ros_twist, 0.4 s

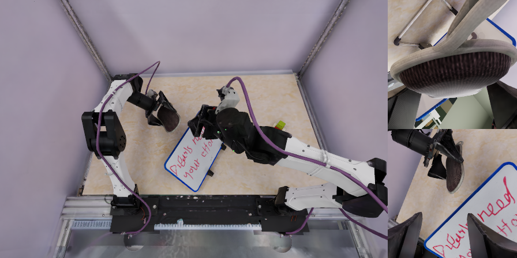R 222 27 323, 76 54 -36, 31 -79 -52, 55. L 345 161 169, -8 -74 -67, 49 -61 62, 81. Camera -108 19 861, 49 4 -87, 0 -100 -4

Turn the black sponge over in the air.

right_twist: {linear: {x: 0.024, y: 0.049, z: -0.004}, angular: {x: -0.01, y: 0.01, z: 0.00}}
right_gripper: {position: 0.055}
left_twist: {linear: {x: -0.035, y: -0.061, z: 0.144}, angular: {x: -0.58, y: 0.00, z: 0.34}}
left_gripper: {position: 0.040}
